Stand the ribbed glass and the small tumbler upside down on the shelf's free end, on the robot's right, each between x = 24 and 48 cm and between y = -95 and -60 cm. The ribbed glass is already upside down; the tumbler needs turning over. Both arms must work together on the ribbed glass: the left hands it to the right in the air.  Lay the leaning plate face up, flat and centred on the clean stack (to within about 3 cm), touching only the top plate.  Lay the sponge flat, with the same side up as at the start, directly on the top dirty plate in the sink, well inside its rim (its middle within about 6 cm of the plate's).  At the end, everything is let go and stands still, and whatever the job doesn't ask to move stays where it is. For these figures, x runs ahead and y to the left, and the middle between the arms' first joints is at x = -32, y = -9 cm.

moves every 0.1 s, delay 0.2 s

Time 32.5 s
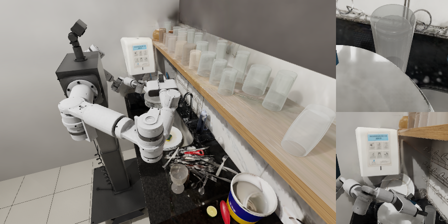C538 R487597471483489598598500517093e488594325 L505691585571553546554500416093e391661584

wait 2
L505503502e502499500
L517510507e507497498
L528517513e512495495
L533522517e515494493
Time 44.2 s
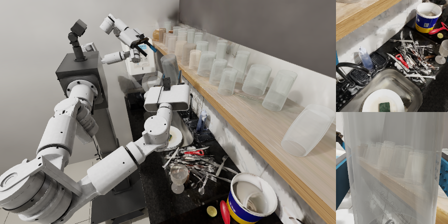C538 R505568404516473595596480478062e439591285 L476574495573552457449501414093e436585566

R489493472504504497490e471512496
R493496485503502499490e484507498
R498499495e494503499
hold
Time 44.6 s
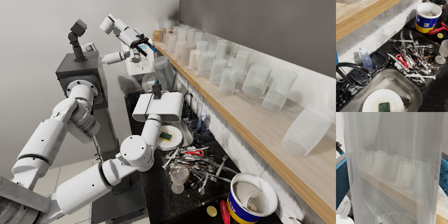C538 R500565389521466592593478471062e424597282 L476574495573552457449501414093e436585566

hold
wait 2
R505497498500501500490e501500500
R518489494503506499490e504498500
R535479488506512499490e508496501
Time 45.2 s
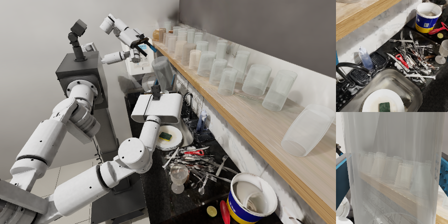C538 R499565388522465591593479470062e423597282 L476574495573552457449501414093e436585566

R551473481507516500490e513494502
R564471473508520500490e517493502
R573475467508523502490e520492503
R577481462506525505490e521492504
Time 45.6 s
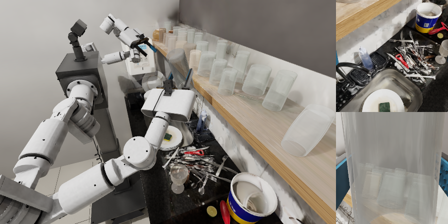C538 R517555381539457582584480450062e427595282 L476574495573552457449501414093e436585566

R578491459504526508490e521492505
R575502460502524511490e522492506
R568514463501521514490e523493507
R559524468498519515490e521494507
